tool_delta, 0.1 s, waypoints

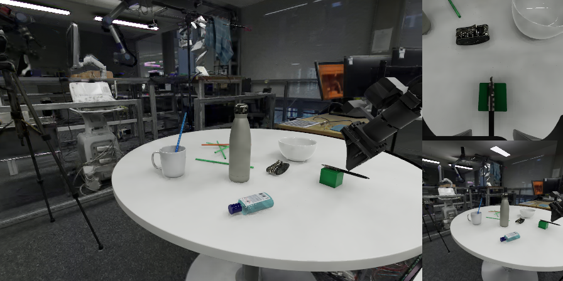R 417 232 590, -39 76 52, 80 0 60, 57. Camera 315, 0 26 97, 100 1 0

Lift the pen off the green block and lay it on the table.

R498498517501499500501
